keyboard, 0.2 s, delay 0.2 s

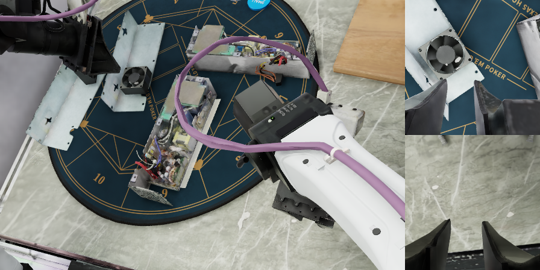R -35 630 211, 9 98 17, 90 -1 -44, 29. L -376 588 532, 51 77 38, 73 -15 -67, 27. Camera 701, -27 83 48, 95 31 0

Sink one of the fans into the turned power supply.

R> d14 f16 s2 k1 e1 x10 L> a14 r2 w16 k1 q8 j1 z8
